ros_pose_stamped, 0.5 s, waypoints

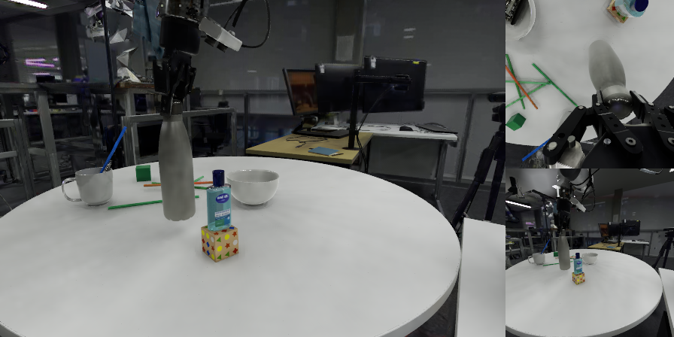R 676 222 275, 17 8 -98, -40 92 0, 43. Camera 186 601 306, 58 -78 -25, -80 -60 1
pose: {position: {x: 0.6759, y: 0.2221, z: 0.2751}, orientation: {x: -0.201, y: 0.975, z: 0.019, w: 0.093}}
gripper: {position: 0.0431}

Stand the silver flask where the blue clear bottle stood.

pose: {position: {x: 0.5540, y: 0.0791, z: 0.2768}, orientation: {x: -0.201, y: 0.974, z: 0.023, w: 0.098}}
gripper: {position: 0.0036}
